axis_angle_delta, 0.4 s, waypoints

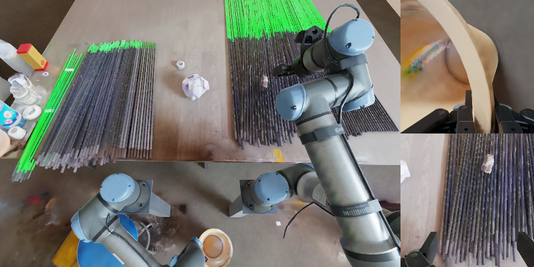R 369 -360 1250, 49 3 -87, 1 -100 -2, 88. L -330 -33 228, 27 -26 -93, -65 66 -38, 19. Camera -155 -43 1789, 46 2 -89, 1 -100 -2

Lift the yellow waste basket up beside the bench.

left position: 0.0 0.2 15.7; rotation: -0.17 0.15 0.97 3.2; gripper: 0.0
